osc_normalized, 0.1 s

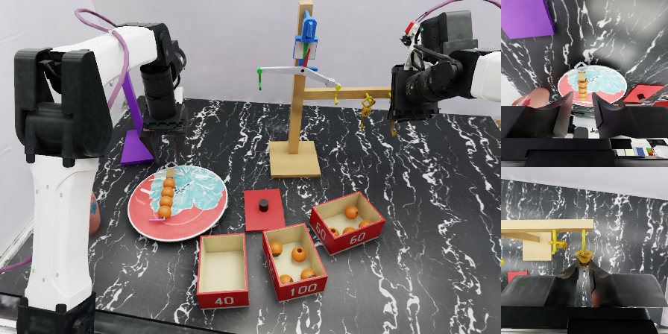R 503 -191 168, 77 11 -63, 15 -99 0, 20. L 401 293 88, 0 5 -100, 23 -97 -5, 41. Camera -106 12 552, 72 13 -68, 16 -99 -2

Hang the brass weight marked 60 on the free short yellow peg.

[0.013, -0.001, -0.008, 0.002, -0.017, 0.000, 1.00, 0.000, 0.000, 0.000, 0.000, 0.000, 0.000, 0.08]
